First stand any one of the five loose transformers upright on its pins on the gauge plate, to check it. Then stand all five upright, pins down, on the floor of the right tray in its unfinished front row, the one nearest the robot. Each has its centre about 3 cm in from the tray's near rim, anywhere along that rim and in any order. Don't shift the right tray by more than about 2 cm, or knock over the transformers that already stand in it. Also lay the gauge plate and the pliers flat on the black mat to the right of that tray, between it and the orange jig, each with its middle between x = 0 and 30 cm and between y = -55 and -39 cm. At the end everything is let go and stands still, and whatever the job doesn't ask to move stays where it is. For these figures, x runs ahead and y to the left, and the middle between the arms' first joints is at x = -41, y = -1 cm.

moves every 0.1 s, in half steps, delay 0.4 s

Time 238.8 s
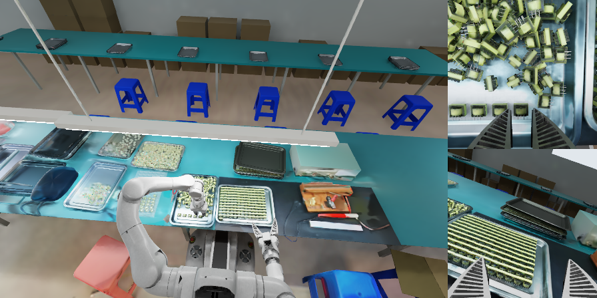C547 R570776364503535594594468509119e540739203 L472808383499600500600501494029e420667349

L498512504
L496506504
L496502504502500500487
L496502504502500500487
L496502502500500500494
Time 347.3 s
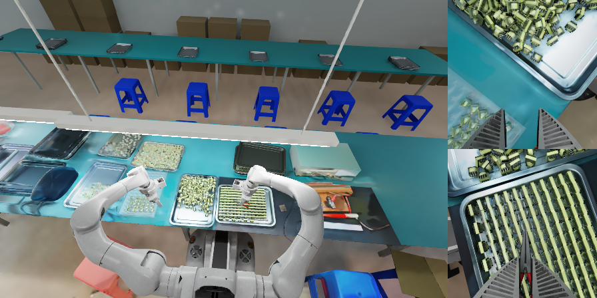C547 R542791401487599506536499593017e598682339 L406787394507600506559501419048e388663318

R641512541502516500490
R643516539502514500490e521544485
R643526535500514498490e514554493
R642538527498516500490
R634548525498514500490
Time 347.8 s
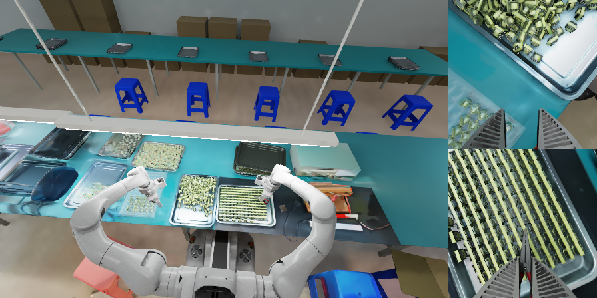C547 R576793410487599508548500588017e610688330 L406787394507600506559501419048e388663318

R630552528500512498490
R591558516498510498490
R557560506498506498490
R524550498
R508536495
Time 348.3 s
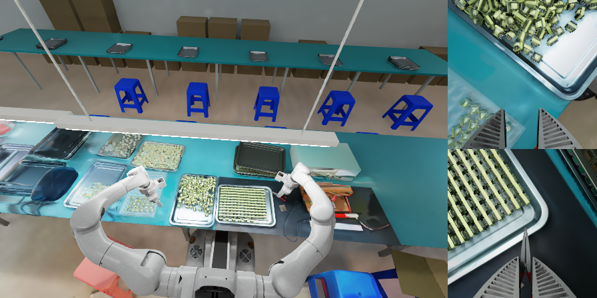C547 R610798420487599510558499581017e612698329 L406787394507600506559501419048e388663318

R500524496
R500522498
R502518500
R502516500
R502514500
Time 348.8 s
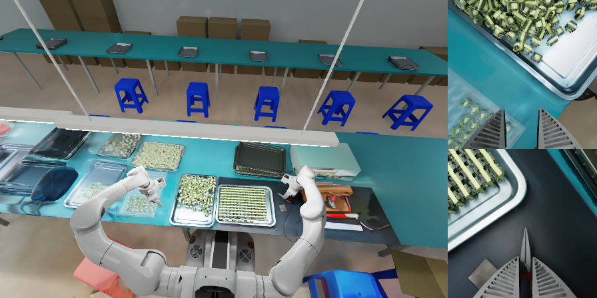C547 R620808421488599510561499579017e608708333 L406787394507600506559501419048e388663318

R502512500
R502510500
R500508500
R500506500500500500519
R500506500500500500519
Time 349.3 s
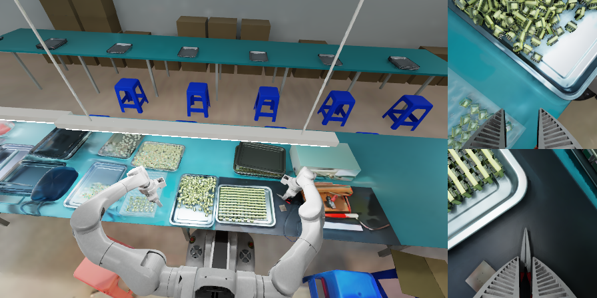C547 R620811421488599510561499579017e607709333 L406787394507600506559501419048e388663318

R502506500500500498515
R502506498
R500504498
hold
R504500500
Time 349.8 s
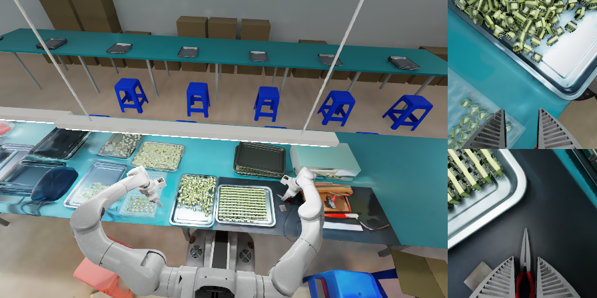C547 R620811421488599510561499579032e607710333 L406787394507600506559501419048e388663318

R504478500
R502456500
R493422490500500500507
R485400479500500500507
R467392458502500500511
R452396441502500500509
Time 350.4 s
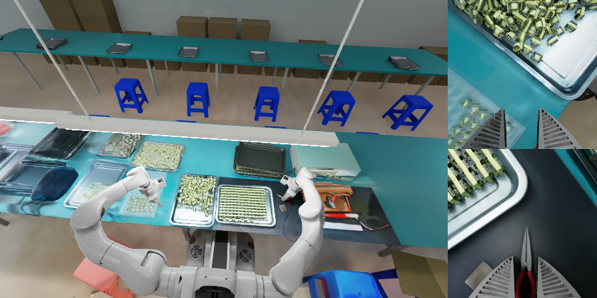C547 R620810421489599510561499579033e608708332 L406787394507600506559501419048e388663318

R459418449504500500508
R470442462504500500505
R487470481
R498486496
R504496502
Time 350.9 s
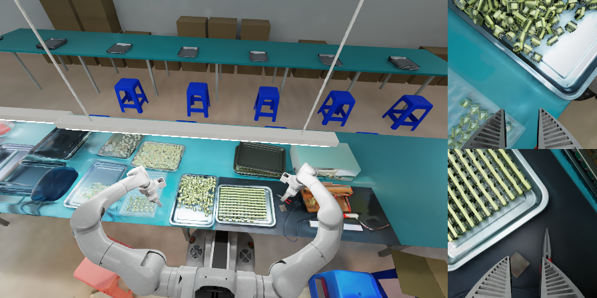C547 R611788409488599509561500579047e617692323 L406787394507600506559501419048e388663318

R504498502
R504498502
R502498502
hold
hold
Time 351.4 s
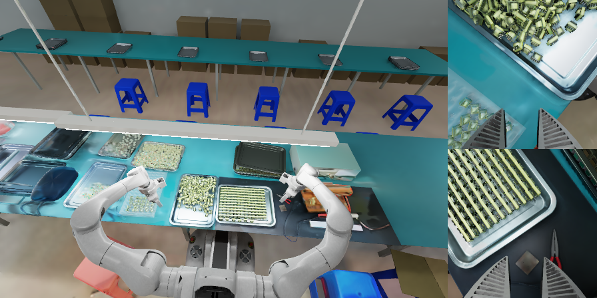C547 R609785407488599509561500579050e620689318 L406787394507600506559501419048e388663318

hold
hold
hold
hold
hold
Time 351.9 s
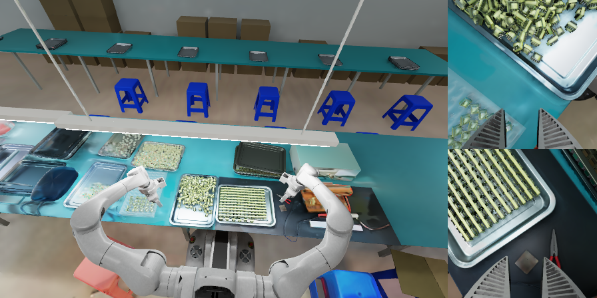C547 R609785407489599510561499579050e620689318 L406787394507600506559501419049e388663318

hold
hold
hold
hold
hold
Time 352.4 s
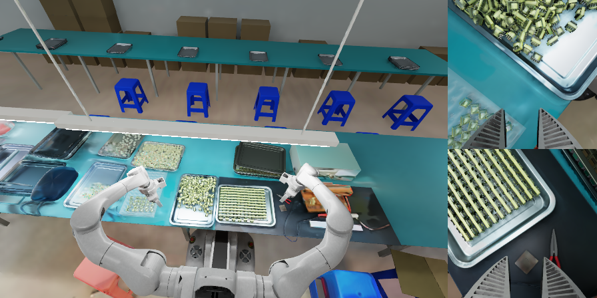C547 R609785407489599510561499579050e620689318 L406787394507600506559501419049e388663318

done
